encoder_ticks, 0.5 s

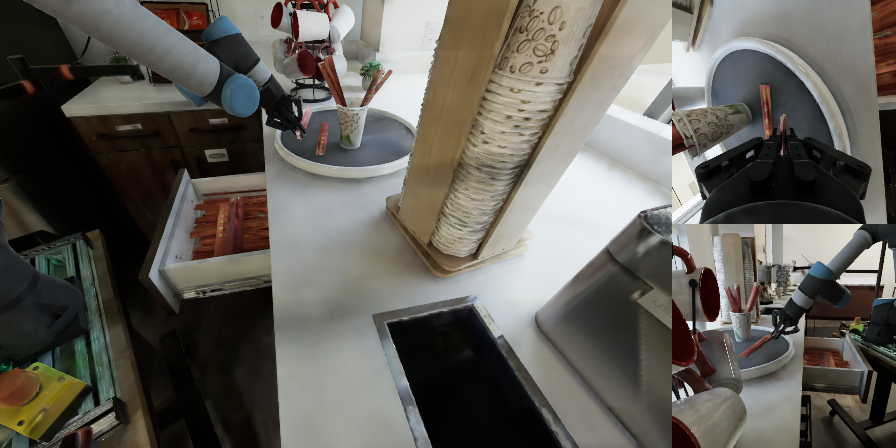R joints -174 -65 105 -159 -111 132, 668 122 62, 49 -30 -82, -60 56 -56, 4. Camera 271 -527 403, 47 56 -68, 78 -63 2
73,1312,3246,237,790,3551,4

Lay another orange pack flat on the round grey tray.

73,1312,3246,237,790,3551,19
